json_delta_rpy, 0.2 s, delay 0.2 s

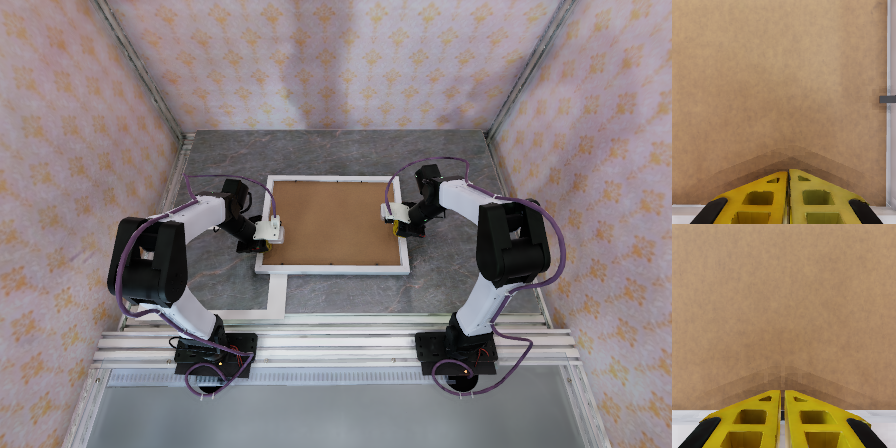R 321 -184 40, 2 43 -90, 100 -3 1, 0. L 275 200 37, -1 -42 -91, -100 2 0, 0. Camera -112 3 852, 49 0 -87, 0 -100 0

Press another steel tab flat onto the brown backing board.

{"right": {"position": {"x": -3.1, "y": 2.8, "z": -1.9}, "rotation": {"roll": 0.3, "pitch": 0.5, "yaw": -0.5}}, "left": {"position": {"x": -2.4, "y": -2.1, "z": -0.9}, "rotation": {"roll": -0.1, "pitch": 0.5, "yaw": 0.4}}}
